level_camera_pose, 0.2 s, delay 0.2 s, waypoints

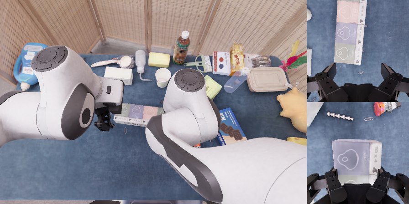R 79 685 195, -3 100 0, -13 0 -99, 63. L -131 600 191, 16 99 -1, -4 0 -100, 85. Camera 819, 2 93 36, 100 -2 0
R520671299497600500487500401063 L467650298516599499496500400085

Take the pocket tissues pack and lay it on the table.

R516669302500600500493500400054 L472653302519598499498500400085
